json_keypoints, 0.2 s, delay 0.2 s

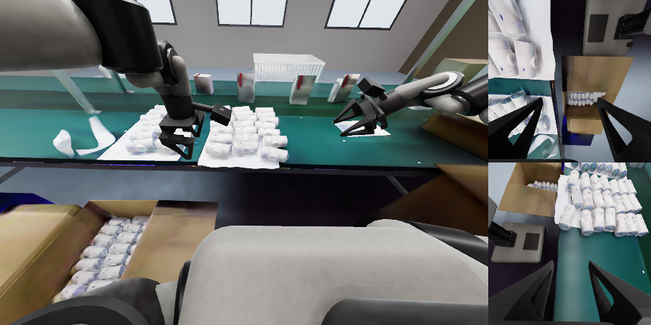R 448 -251 157, 13 68 -72, 98 0 18, 58. L 355 200 153, 3 1 -100, -100 1 -3, 89. Base. Camera 62 61 390, 69 -1 -72, 0 -100 2
{"right": {"points": [432.6, -332.9, 244.0, 409.9, -251.5, 150.5, 486.2, -251.2, 164.2]}, "left": {"points": [351.0, 198.0, 273.3, 300.0, 200.1, 151.8, 409.1, 199.4, 155.0]}, "base": [0.0, 0.0, 0.000]}

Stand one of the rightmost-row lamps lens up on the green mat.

{"right": {"points": [432.7, -333.0, 244.3, 409.6, -251.7, 150.6, 486.8, -251.4, 164.6]}, "left": {"points": [351.0, 197.8, 273.3, 300.0, 200.1, 151.8, 409.1, 199.4, 155.0]}, "base": [17.2, 9.2, -0.001]}
